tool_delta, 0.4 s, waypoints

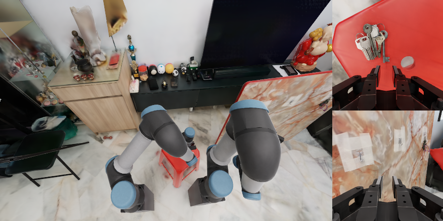R 611 713 405, 63 21 75, 77 0 -64, 18. L 149 1122 452, 0 100 0, -98 0 -18, 22. Camera 1173, -2 79 62, 100 3 0

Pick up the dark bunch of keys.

R500499500500500500501 L504501527500500497499
